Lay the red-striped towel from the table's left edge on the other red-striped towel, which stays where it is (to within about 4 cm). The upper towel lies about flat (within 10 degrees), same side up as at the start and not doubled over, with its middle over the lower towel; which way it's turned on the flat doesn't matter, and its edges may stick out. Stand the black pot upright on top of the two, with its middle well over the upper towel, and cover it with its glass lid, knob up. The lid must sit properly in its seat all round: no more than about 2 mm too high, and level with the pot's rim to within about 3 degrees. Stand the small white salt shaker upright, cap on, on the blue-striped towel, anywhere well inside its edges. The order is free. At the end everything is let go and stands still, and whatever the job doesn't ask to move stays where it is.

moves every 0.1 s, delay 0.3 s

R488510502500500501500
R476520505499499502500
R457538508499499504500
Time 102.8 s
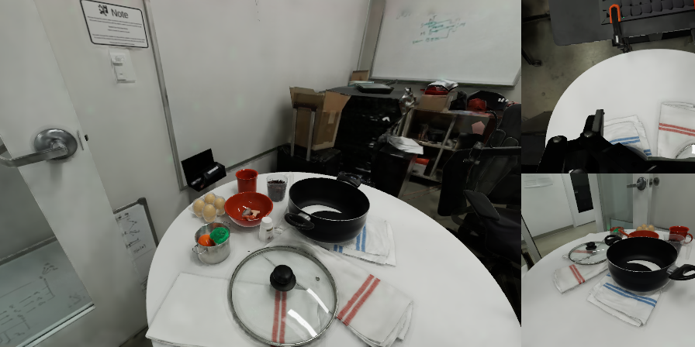C527 R606505316528596505434523428084e683417245

R442552509498498505500
R432561510497499506500
R427566510496499506500
R424565511496499506500
R421563513496499506500
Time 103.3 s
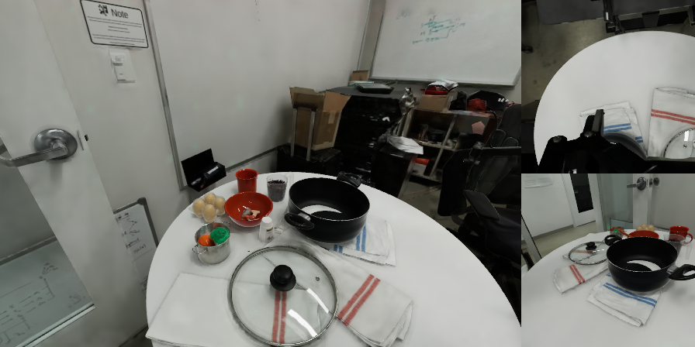C527 R593517319521598507435519426084e674415252

R419562513496499506500
R418562514496499506500
R418563515496499506500
R419564516496499506500
R419565517497499505500
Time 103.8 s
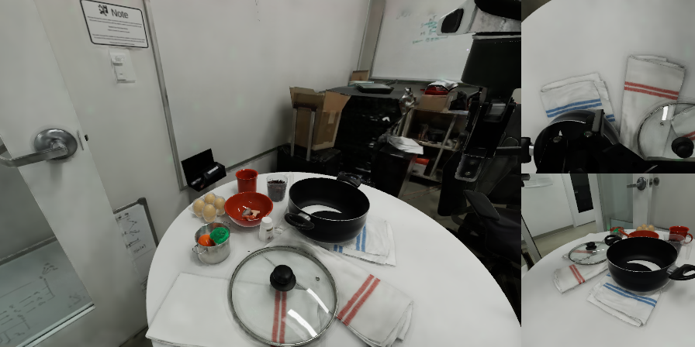C527 R567541324511599504437511423084e651415271

R419566518498499505500
R418567518499500504500
R418567519499500503500
R420567519
R422566521500500501500
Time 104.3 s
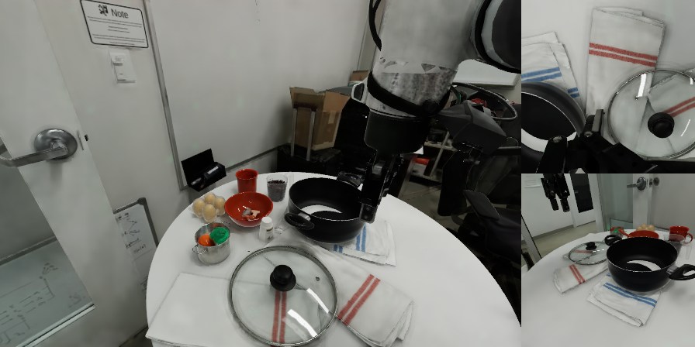C527 R541563328502600500438502422084e627428288

R434556520
R446547518
R465529514
R479515511
R489504509502500498500
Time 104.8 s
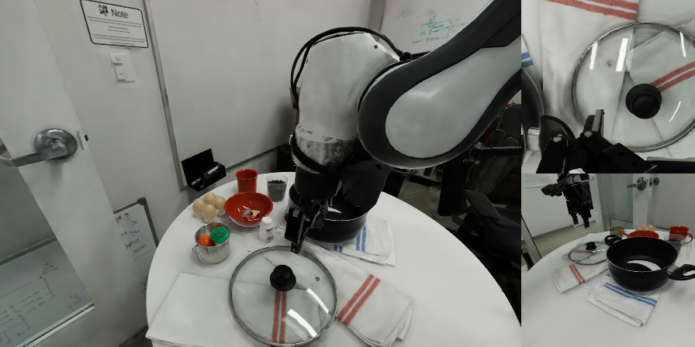C527 R517585332499600498439498421084e609447298

R495498507502500497500
R498497505502500497500
R500499504502500497500
R500500503502501498500
R500502502
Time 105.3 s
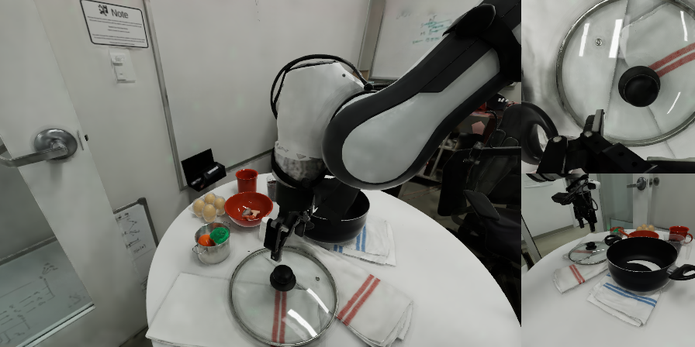C527 R512588334498600498439498421084e604455300

R500502501
hold
hold
hold
hold
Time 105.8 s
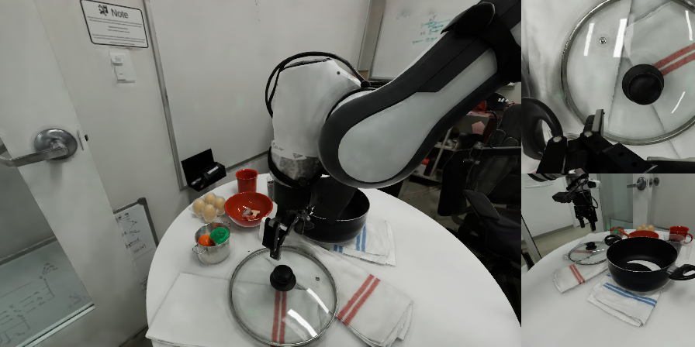C527 R512589335500600500438500422084e603456300

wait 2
R499512497
R497524495
R495535494
R493542494
R492541497
R492537499
R492531501
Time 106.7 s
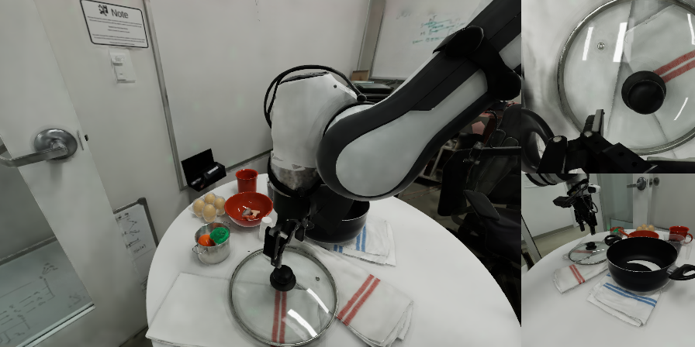C527 R513595333502600499438501422084e601460300

R492527503
R493517503
R493510503
R494504502
R494501502
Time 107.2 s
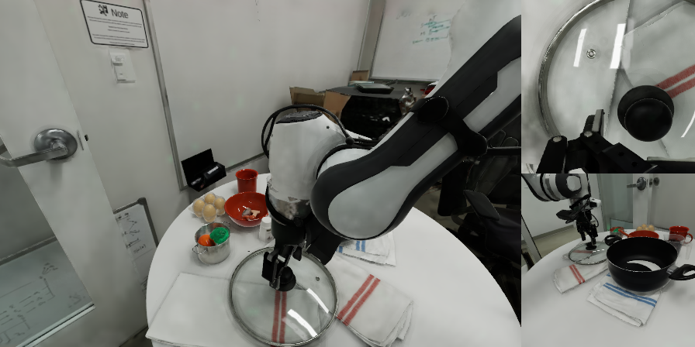C527 R512607332502600499438501422084e598468301

R495500501
R496500501
R497502501501500501460
R498502500500500501460
R499502500500500500460
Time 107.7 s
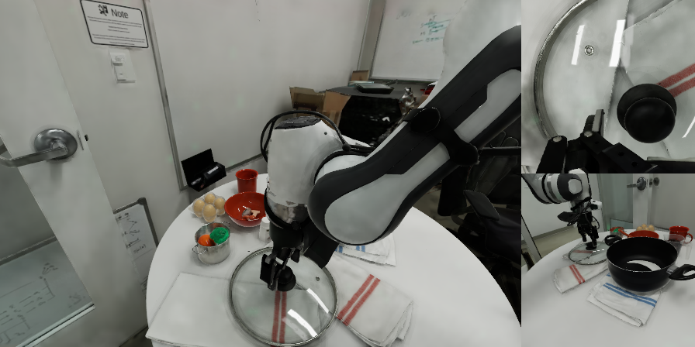C527 R511608333501600500438500422084e597469301

R500502500500500500460
R500501500500500500460
R500500500500500500460
R499500499500500500460
R499500499500500500460
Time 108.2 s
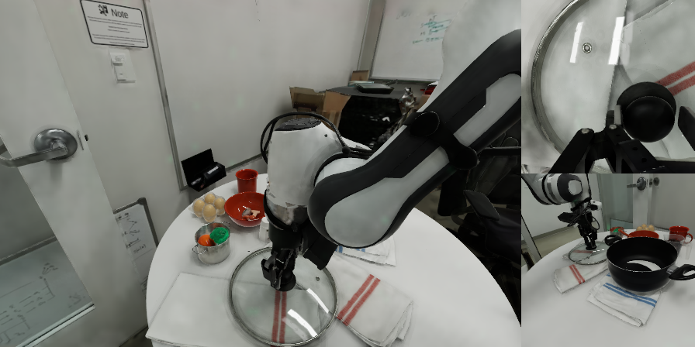C527 R511609333500600500438500422046e597470301

R498485496500500500460
R497471493
R492464476
R489458460
R508445451
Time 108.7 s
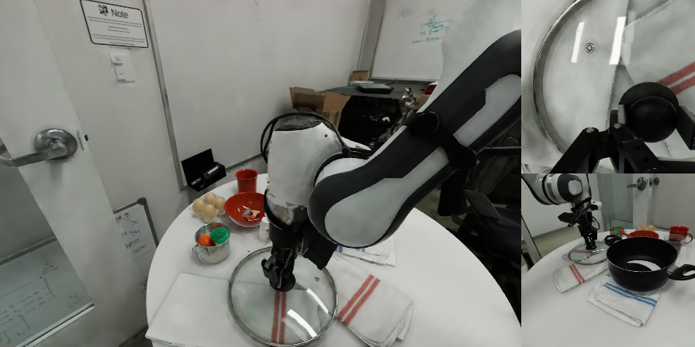C527 R510608333500600500438500422046e597469300

R529435449
R552426456
R567419464
R581422476
R591426483
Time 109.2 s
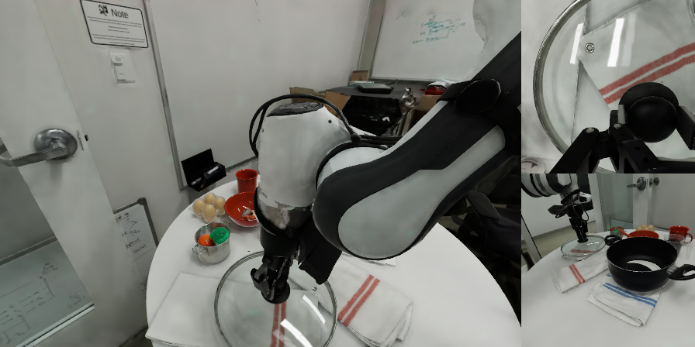C527 R509594317500600501438500421046e601456293

R599442498
R604455510
R604468523
R602477530
R598481533498498502490
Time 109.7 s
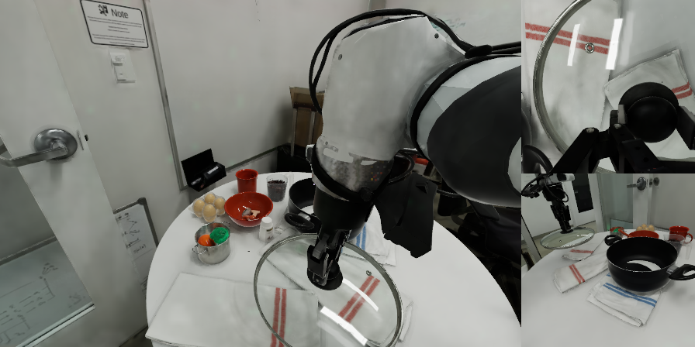C527 R532578316501600502437502422046e615436289

R594483533499498502490
R591483533499498502490
R589482533
R587482533500498502490
R586482533500498502490
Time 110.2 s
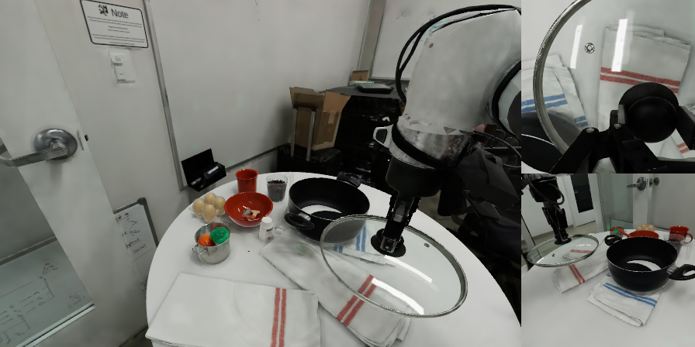C527 R565576331502600500437501422046e631426291

R585483533500498503490
R584483533500498503490
R583484533501498503490
R583486533501498502490
R569501526501498502490
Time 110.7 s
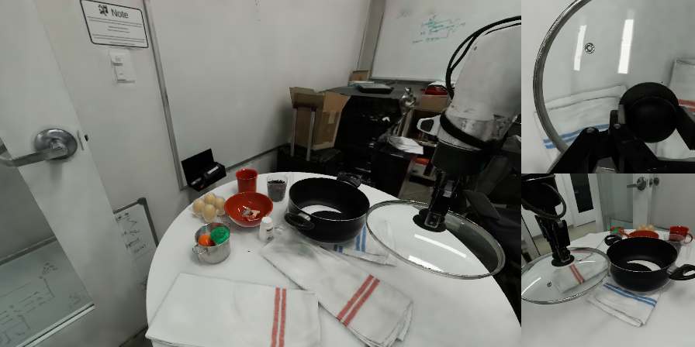C527 R596576347502600499437500423046e642422293

R555515519501498502490
R532533508501498503490
R514548500500498502490
R504556497500498502490
R500559497
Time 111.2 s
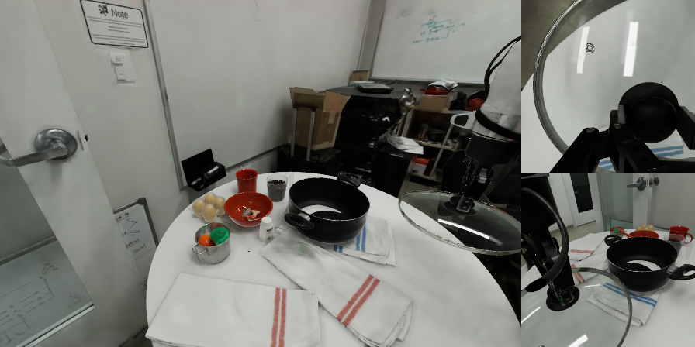C527 R622581359502600500437501423046e647425301

R498553501
R497546504
R497535505
R497525505
R497518505
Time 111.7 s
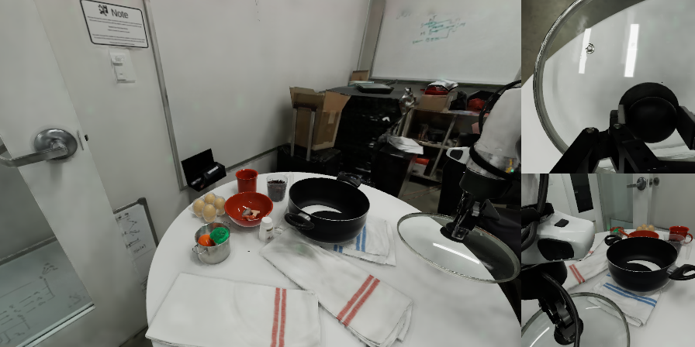C527 R623600357501600500437501422046e642435314

R498514504
R498506503
R499501502
R499498500
hold
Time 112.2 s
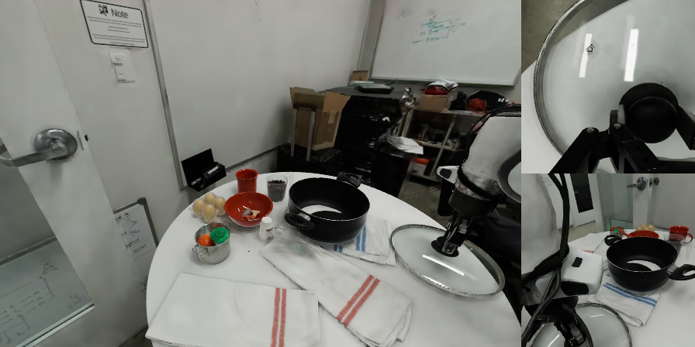C527 R622610358501600500437501422047e639444321

R500498499
R500498499
R500498499
R500498499
R500498499
R501498499
R501498498
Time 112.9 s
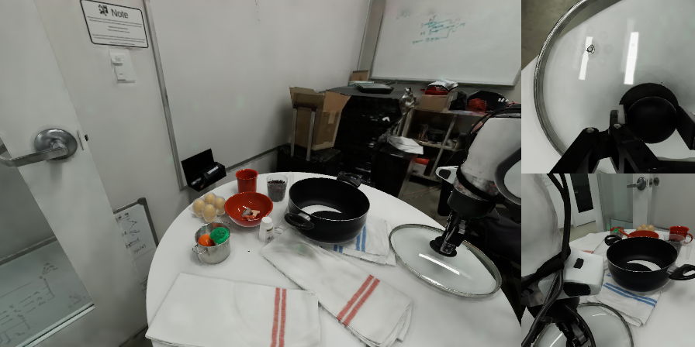C527 R622610359500600500438501422046e638445322

R501498498
R501498498
R501498498
R501498498499500500528
R501497498499500500528
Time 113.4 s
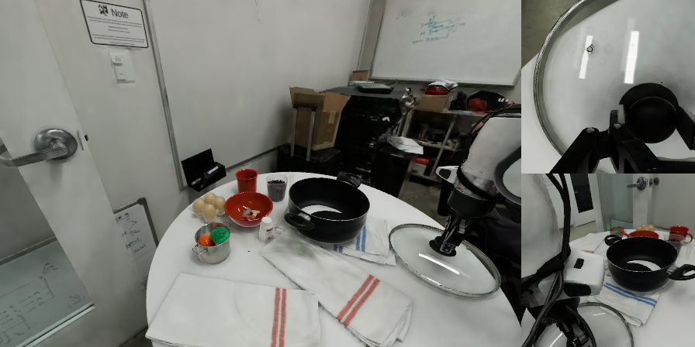C527 R622610359500600501438500421046e639445322

R501496498499500500528
R501495498499500499521
R501480498500500499512
R501466498
R483454493499497499500
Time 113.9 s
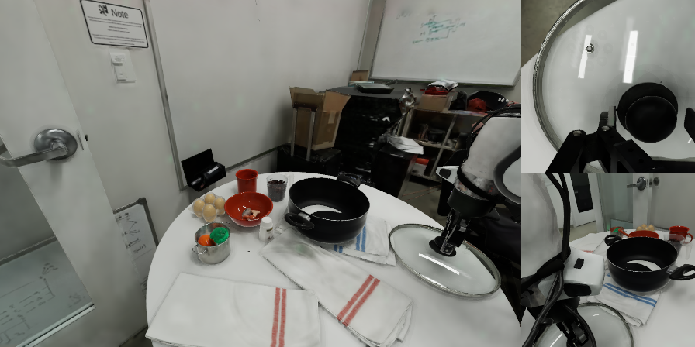C527 R622610359499600500438500421071e640443321

R465448488499494499500
R439459481499491499500
R422473476499489498500
R412487472499490498500
R409497474499490498500
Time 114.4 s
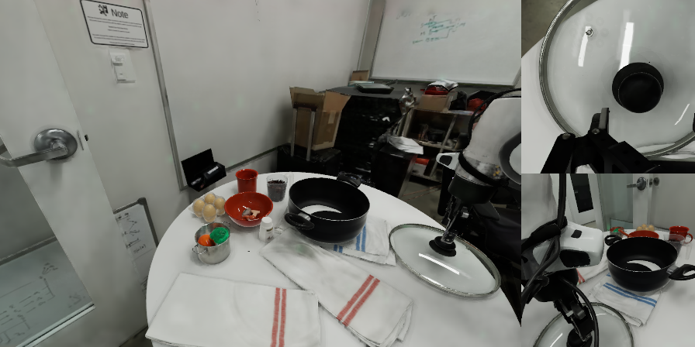C527 R611596358498600501444500417075e638436313

R408502480499491498494
R410505485499492497494
R410509488500492497494
R409511489500492497500
R408513489501491497495
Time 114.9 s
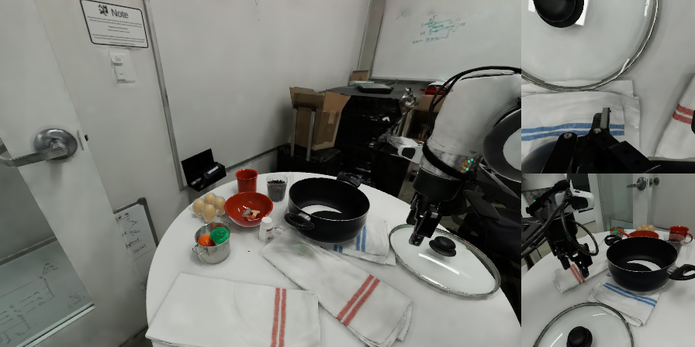C527 R580591347497600500456499410068e628434303

R407514489501491496500
R407515489501491496495
R406517489501492496500
R405519490501492496500
R405522491502493497500
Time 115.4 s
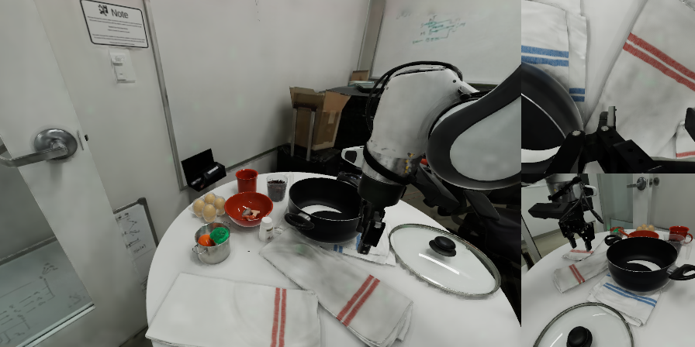C527 R547590339497600499469498405063e616441300

R407525492502493497500
R409528492503494497500
R424528496503495496500
R437528499503497496500
R460525504504499496500
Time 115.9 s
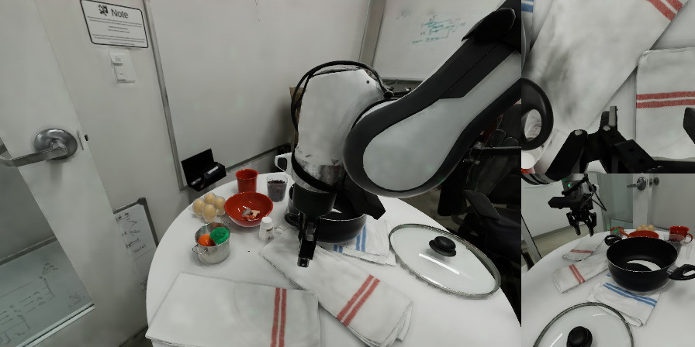C527 R514591331497600497481496402061e604454298

R477521508504501497500
R489518509504502497500
R496514509504502497500
R498512507504502496500
R500511506504502496500
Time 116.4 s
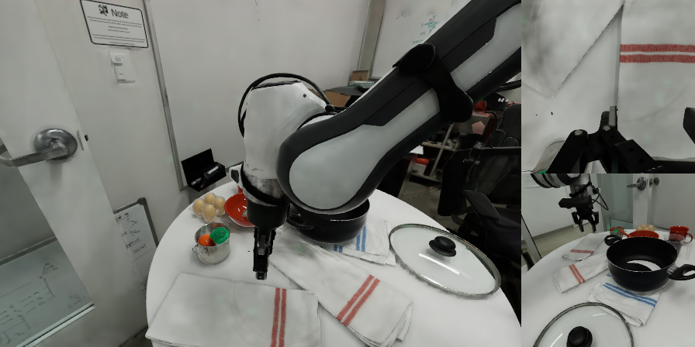C527 R499595329497600497485496401061e596467297

R499510505503502497500
R498508503502501498500
R498505502
R498501501
hold
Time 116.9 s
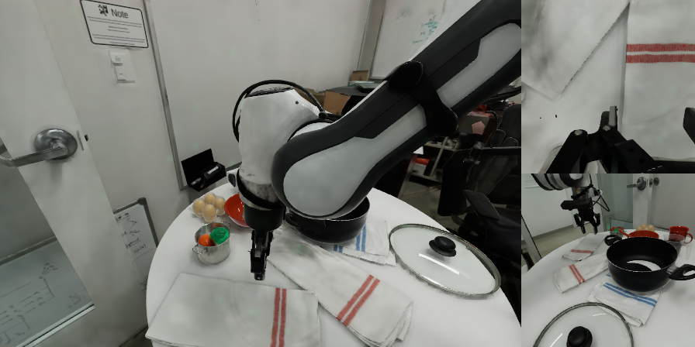C527 R499598331500600499484499401061e595471297

R501497500
R502498500
R503498500
R503499499
R502499499
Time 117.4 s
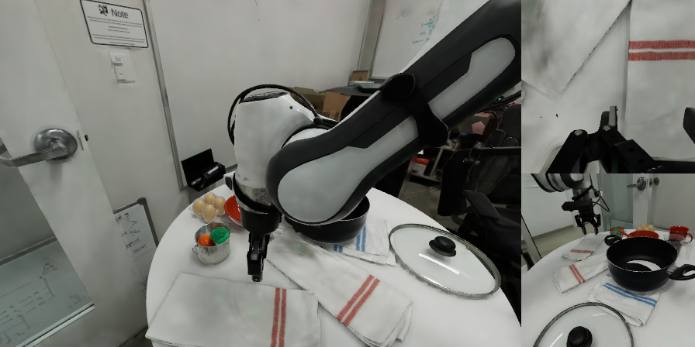C527 R498599331500600500484500401061e594473296

R502498499
R502498499
R502498499
R503512500
R503525502
R503538503
R501547504
R496546505
R492543506501499503500
R489537507501499504500
R488532507501499504500
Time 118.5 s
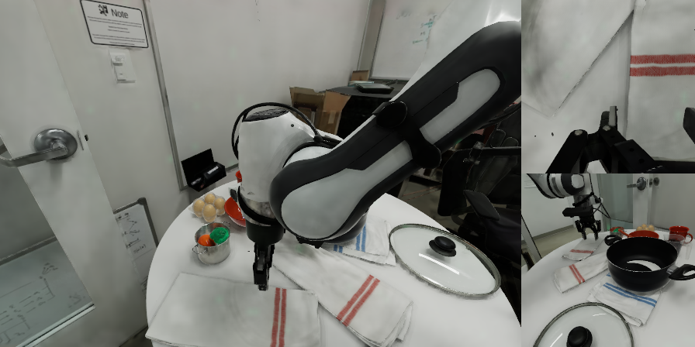C527 R501608331503600499483500401061e593477297

R488523506501499504500
R489515506501499503500
R489509506501499503500
R490505506501499503500
R491505505501499503460
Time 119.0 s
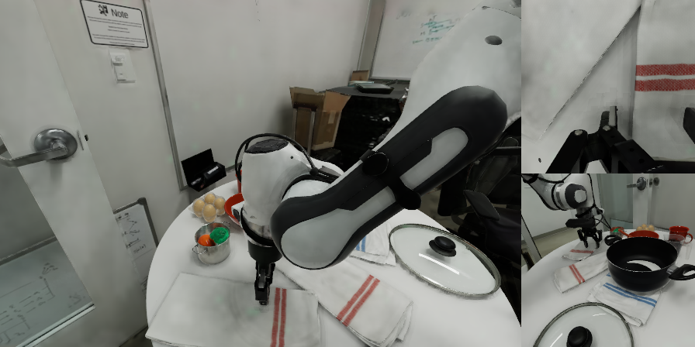C527 R501618331503600499483499401061e592485298

R492506504501499503460
R494507503501498502460
R496506502501499502460
R497492501500499501462
R498478500500499501471
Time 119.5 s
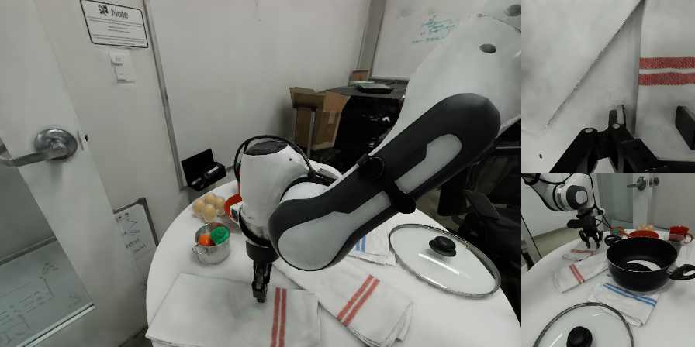C527 R499619332501600500483500401039e592487298

R505466495500500500481
R511455490500502500490
R524451479499504499491
R535452468499507499491
R545455460499509498491
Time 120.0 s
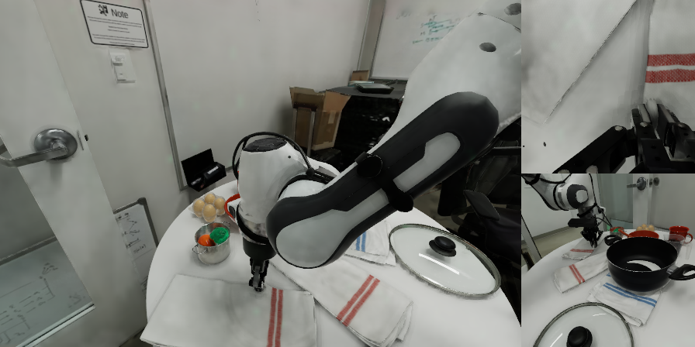C527 R497613333499600501483501401009e593482297

R551458455499510498491
R550462458499510498491
R548466464499509498491
R539474475499507499491
R530481484499505499491
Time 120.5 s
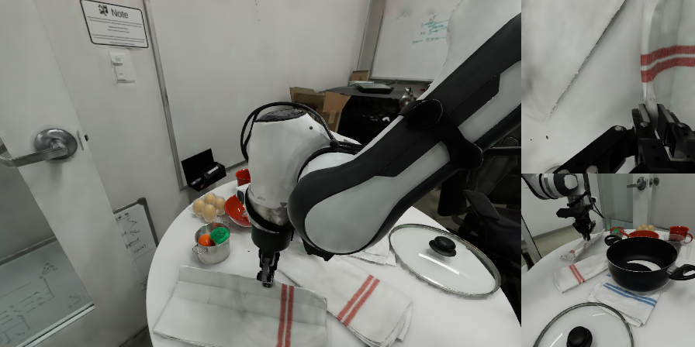C527 R504602324499600501476500403009e595468295

R523487491500504499491
R517490493500504500491
R514491494500504500491
R512492494499503500491
R511492493
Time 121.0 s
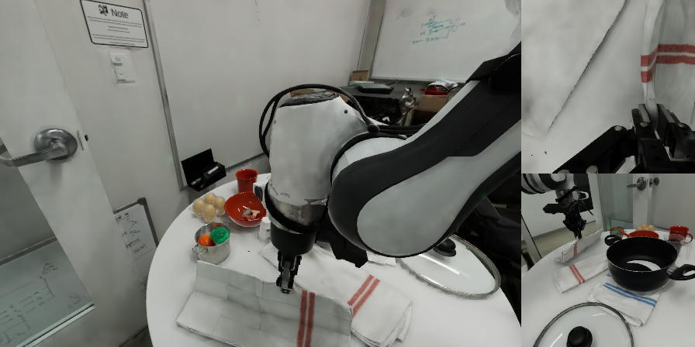C527 R511597319500600501473500404009e599457292

R510495494
R507498495
R504501497
R501503499
R499503500
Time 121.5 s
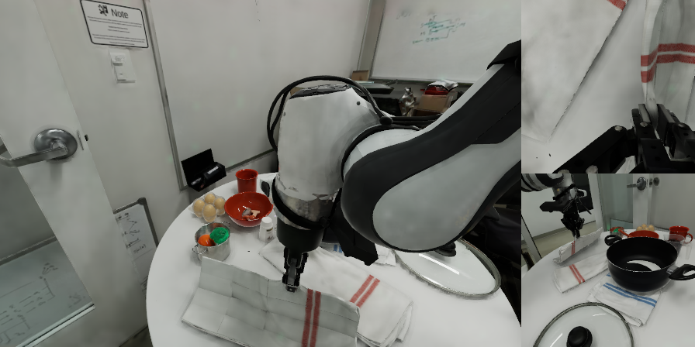C527 R514595318500600500471500404009e600454291

R498503501
R497502501
R497502501
R497502501
R497502501
R497502501
R497502501
R497502501
R512503502502504499491
R528504503503508498491
R548504503505512497491
R564503502507515496491
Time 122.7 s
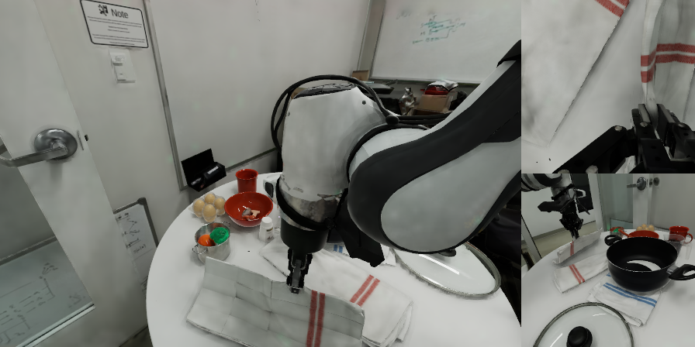C527 R515595318500600500469500405009e600453290

R575498500508516496491
R579493498508517496491
R581491498508517495491
R582491499508517495491
R575497504509514495491
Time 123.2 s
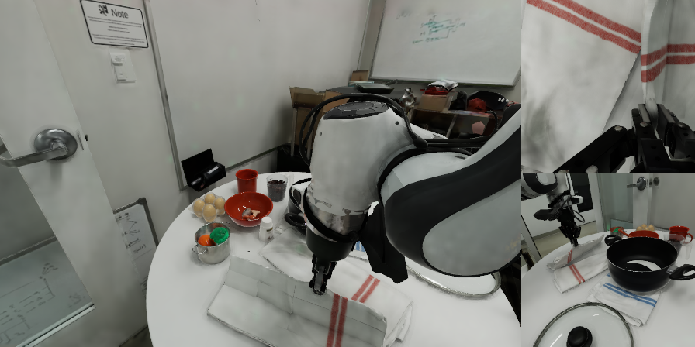C527 R532600321504600507453508412009e601450287

R567503507509511495491
R555512513509506494491
R545520518509503493491
R534523519509501493491
R527526519508500494491
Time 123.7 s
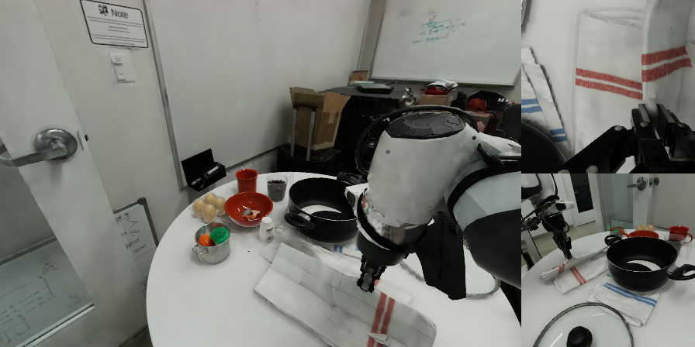C527 R556602325513598516439520423009e602446281

R522526517507500494491
R518525517507499494491
R515523517506499495491
R514522517506499495491
R510517512504499496491
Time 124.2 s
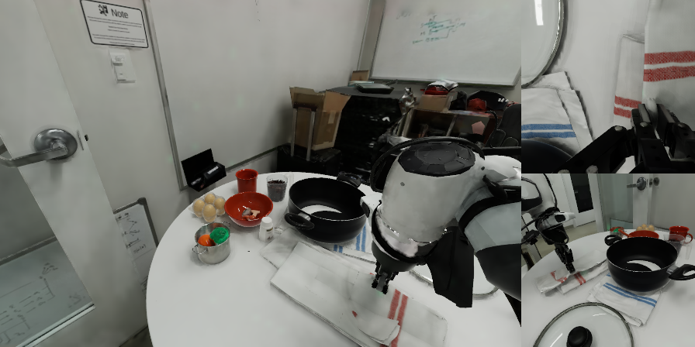C527 R566610332520595524440531427009e598451278

R507511507503499497491
R503506503
R502502500
R503501499
R504501499
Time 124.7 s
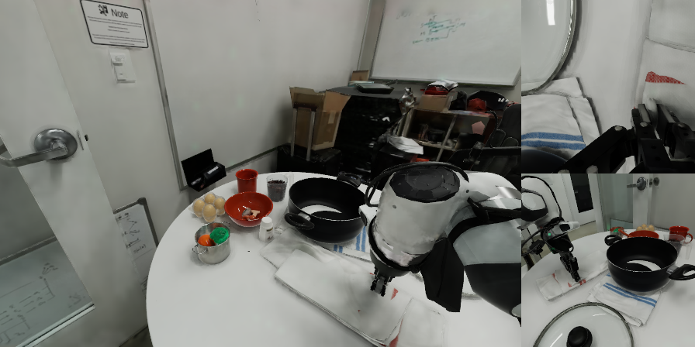C527 R569616336523593528441536428009e594457277

R504501499
R504501499
R503500499
R503500499
R502499499
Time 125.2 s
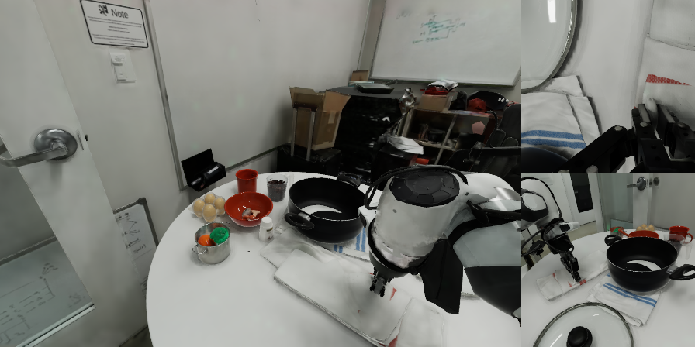C527 R569616336523593529442538428009e593458276

R502499499
R502499499
R502499499
R502499499500500500521
R502498499500500500521
R501497499500500500521
R500496499500500500511
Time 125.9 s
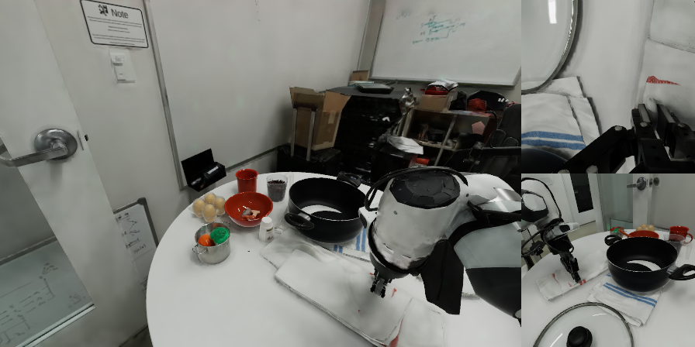C527 R569616336524593529442538428014e593458276

R496482495
R492469490
R485445492497495501500
R480426496494490503500
R478420513488482504500
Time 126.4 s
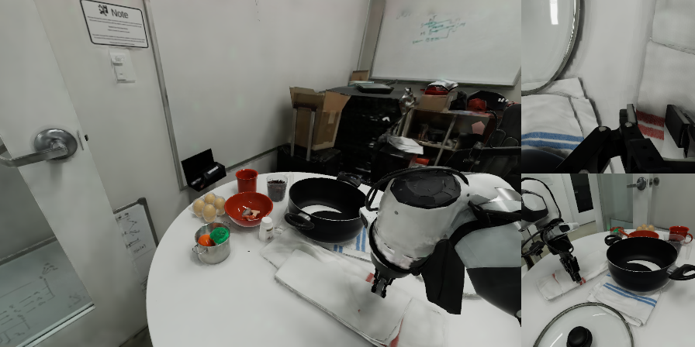C527 R569615336524592530442538428030e595455277

R479421529483475506500
R480430543480470507513
R479437553479468508513
R475451555479468508517
R469463553480469508508
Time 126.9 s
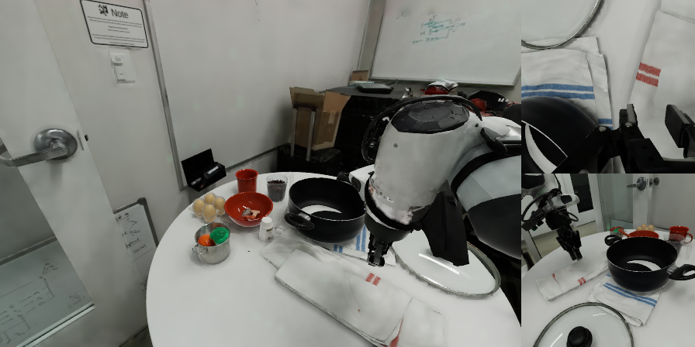C527 R559589343513597521461525411037e609441285

R467483542483474507506
R468498533486478506500
R473508519491486505500
R477512508494491504500
R482510502495495503500
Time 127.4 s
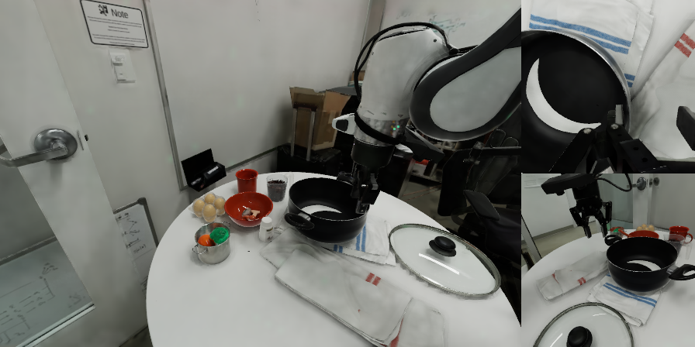C527 R555576361503600505489506401050e622436300

R485505500496497503500
R487501501497498503500
R489499503497499503500
R492500503498499502500
R495501503
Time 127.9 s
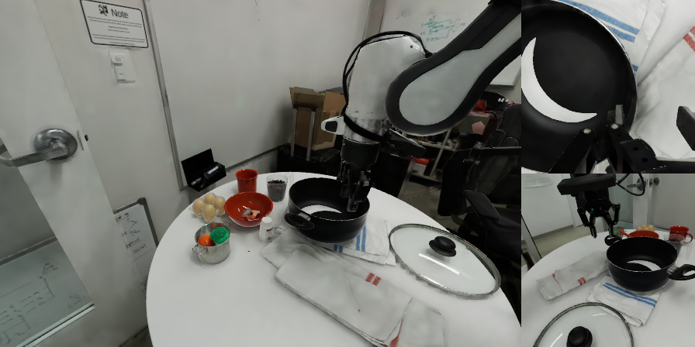C527 R551579362502600502495502400050e621440305

R498502501
R499502500
hold
hold
hold
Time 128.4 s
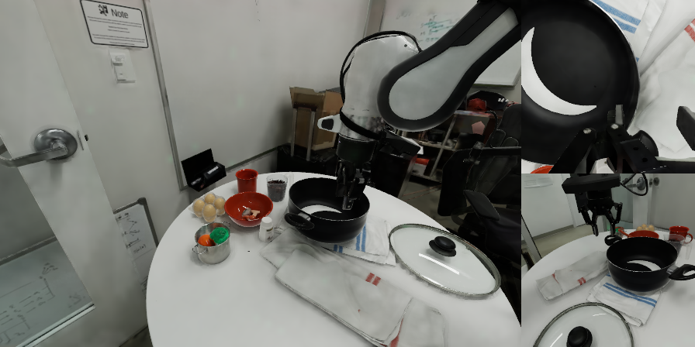C527 R549579363500600500496500400050e621441306

hold
R501511500
R502523500
R501534500
R500542502
R499543505
R498542506
R498536507
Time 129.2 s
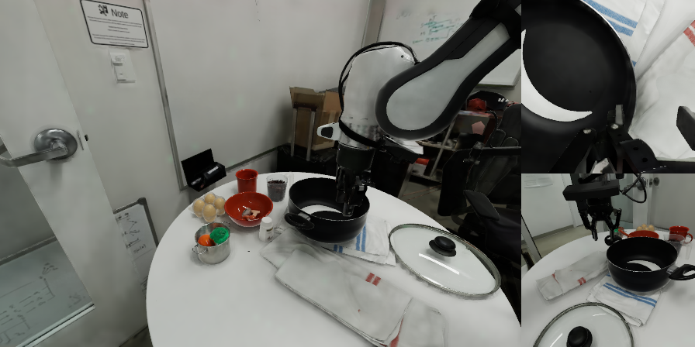C527 R550586362501600498496498400050e619444308

R497532508
R497521508
R498511508
R498504508503500501500
R499501507503500501500
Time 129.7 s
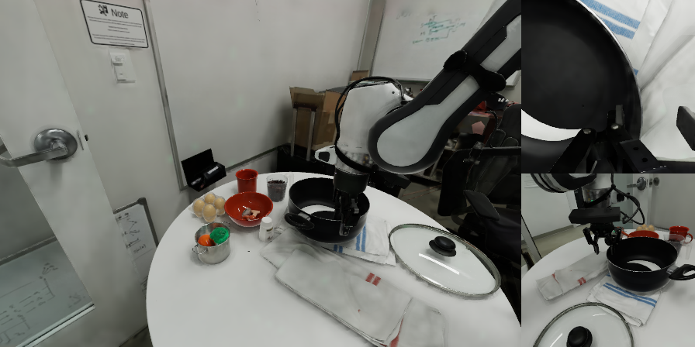C527 R550599361501600497496497400050e616452312

R499500506503499501460
R500502505503499500460
R501502504502499500460
R502502503502499500463
R501492502502499500473
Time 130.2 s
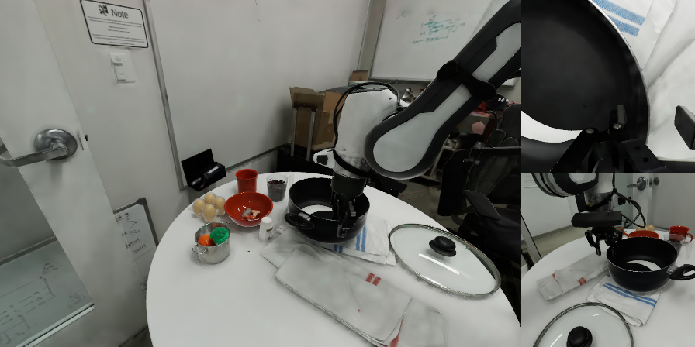C527 R549600363500600498496498400032e615453312

R501483502502499500482
R502472501501500499492
R502463499
R503458497
R503454497
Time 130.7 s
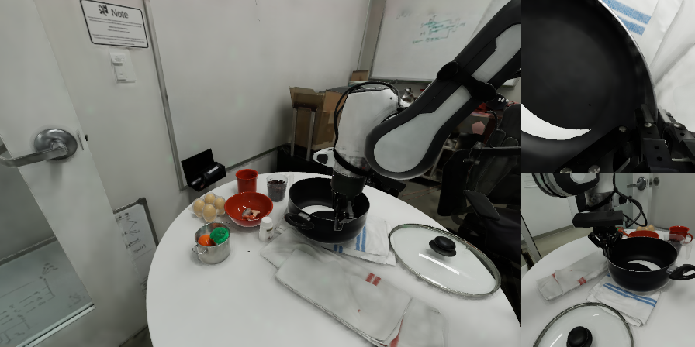C527 R549599364499600499496499400003e615452312

R502460496
R503467496
R503473496
R504477496
R503479497
